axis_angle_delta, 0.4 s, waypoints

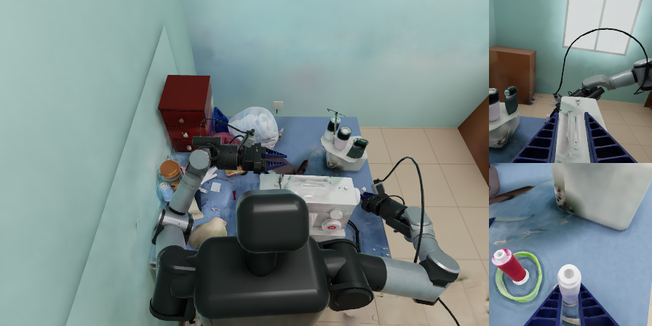R 390 -503 48, 79 31 -53, 37 -93 0, 17. L 365 -118 394, -11 -99 5, -98 11 16, 31. Camera -159 40 1179, 55 -2 -83, -6 -100 -1

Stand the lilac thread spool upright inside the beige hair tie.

right position: -0.2 0.0 -1.9; rotation: 0.07 1.00 -0.06 0.5; gripper: 0.0
left position: 0.0 0.0 0.0; rotation: -0.50 -0.77 -0.39 0.1; gripper: 3.2
